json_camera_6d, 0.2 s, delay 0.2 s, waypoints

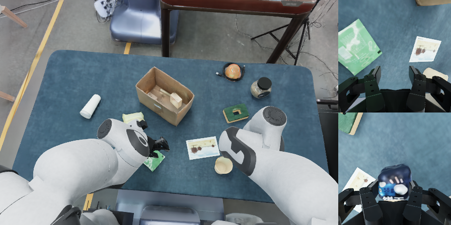R 300 141 994, -2 40 91, 71 65 -27, 47. L -35 166 1004, 51 35 78, 80 -51 -30, 50. Camera 1087, 1 -40 -92
{"right": {"position": [0.300, 0.141, 0.994], "rotation": [0.705, -0.643, 0.299, 0.709, 0.651, -0.271], "gripper": 0.047}, "left": {"position": [-0.035, 0.166, 1.004], "rotation": [-0.296, -0.782, 0.548, 0.805, -0.513, -0.298], "gripper": 0.050}}

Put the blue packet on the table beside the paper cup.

{"right": {"position": [0.299, 0.159, 1.035], "rotation": [0.688, -0.660, 0.303, 0.726, 0.633, -0.270], "gripper": 0.008}, "left": {"position": [-0.061, 0.163, 1.022], "rotation": [-0.290, -0.782, 0.551, 0.805, -0.511, -0.302], "gripper": 0.050}}
